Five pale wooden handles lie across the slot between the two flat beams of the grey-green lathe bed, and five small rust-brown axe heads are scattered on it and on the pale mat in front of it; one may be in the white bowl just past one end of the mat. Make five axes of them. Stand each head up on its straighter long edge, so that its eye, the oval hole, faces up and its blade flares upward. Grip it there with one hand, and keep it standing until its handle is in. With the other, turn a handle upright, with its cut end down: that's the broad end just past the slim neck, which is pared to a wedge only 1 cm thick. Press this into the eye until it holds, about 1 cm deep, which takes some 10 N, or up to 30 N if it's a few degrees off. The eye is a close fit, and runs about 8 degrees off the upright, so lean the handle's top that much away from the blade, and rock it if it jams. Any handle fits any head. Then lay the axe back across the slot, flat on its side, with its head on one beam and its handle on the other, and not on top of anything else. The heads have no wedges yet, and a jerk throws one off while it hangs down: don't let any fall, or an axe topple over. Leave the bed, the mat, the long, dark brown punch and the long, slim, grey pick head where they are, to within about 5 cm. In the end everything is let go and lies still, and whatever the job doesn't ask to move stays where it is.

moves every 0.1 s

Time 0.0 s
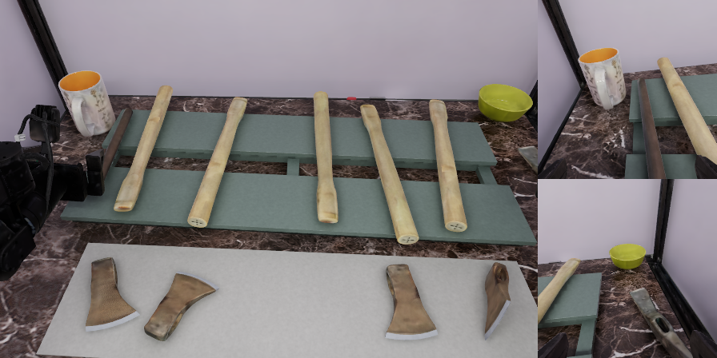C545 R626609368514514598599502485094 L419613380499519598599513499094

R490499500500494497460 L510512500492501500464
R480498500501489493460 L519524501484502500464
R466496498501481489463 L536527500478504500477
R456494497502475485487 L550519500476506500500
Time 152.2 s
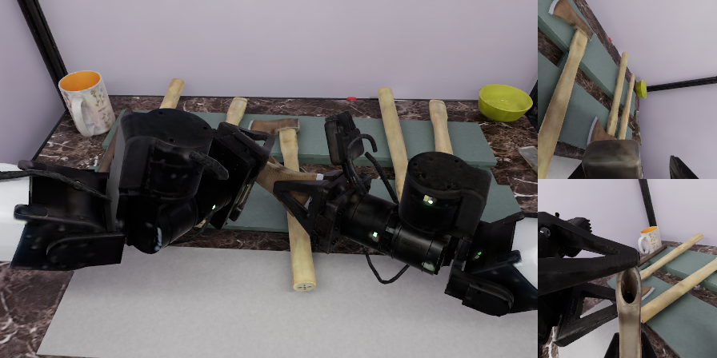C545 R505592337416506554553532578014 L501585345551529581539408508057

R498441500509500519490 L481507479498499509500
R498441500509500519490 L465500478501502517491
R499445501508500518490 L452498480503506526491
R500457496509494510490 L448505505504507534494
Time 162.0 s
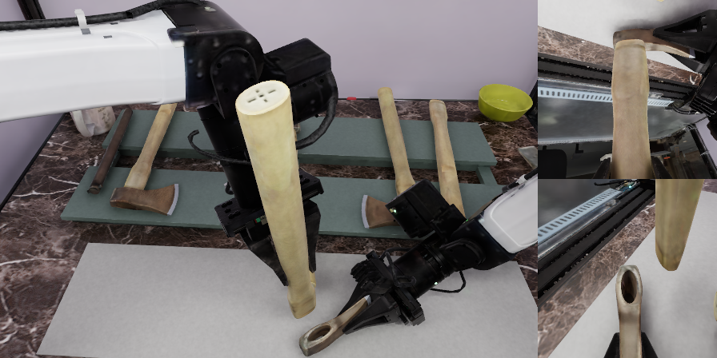C545 R527636310419540456453501588014 L512596306535585460590482540029

R501502500 L513497489496500492490
R501502500 L506503489497501494490
R501502500 L502507488496501496490
R501502500 L502499489496501496490
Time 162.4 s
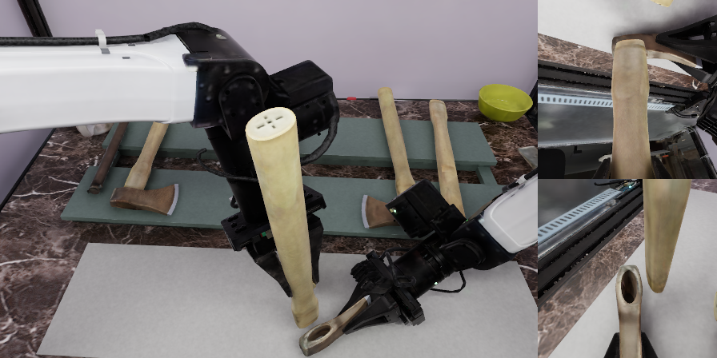C545 R527636310419540456453501588014 L512602306535584459590483541029

R501502500 L504491489497501495490
R501502500 L505485489498501494490
R501502500 L504483488498501494490
R501502500 L503483488498501494490
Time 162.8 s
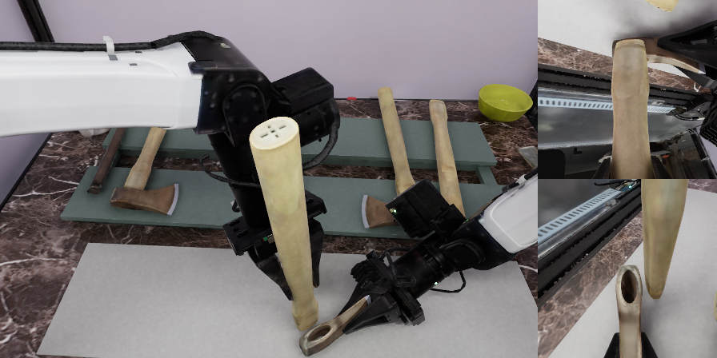C545 R527636310419540456453501588014 L513603306535584459590483541029

R501502500 L503483488497501494490
R501502500 L502483489498501495490
R501502500 L502483491499501495490
R501502500 L501483493499501495490
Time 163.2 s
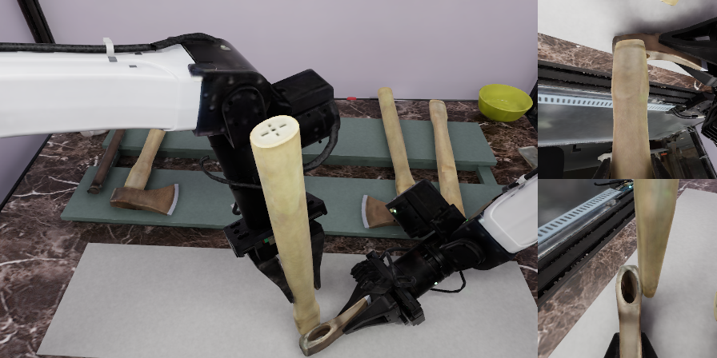C545 R527636310419540456453501588014 L513603305536583458589483542029

R501502500 L501484493499501495490
R501502500 L501489494499502496490
R501502500 L501496498
R501502500 L500504504
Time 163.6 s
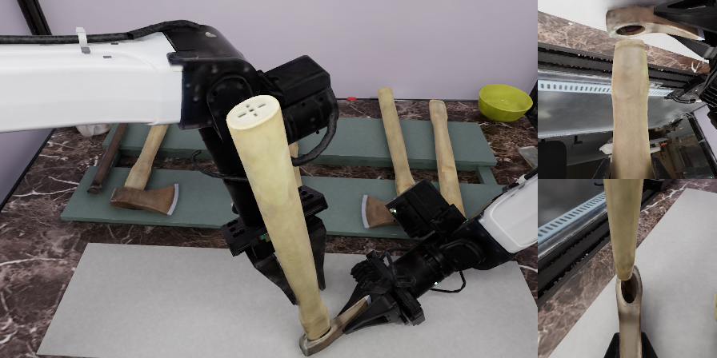C545 R527636310419540456453501588014 L514597302540580455589479540029

R501502500 L499507507
R501502500 L499507506502499502490
R501502500 L500507505
R501502500 L500507505
R501502500 L500507505
R501502500 L500507504
R501502500 L500506504
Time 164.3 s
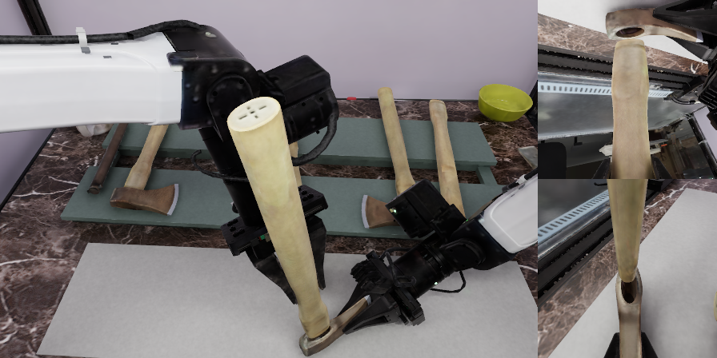C545 R527636310419540456453501588014 L514598302539581456589479540029

R501502500 L500506503
R501502500 L500505502
R501502500 L500503501
R501502500
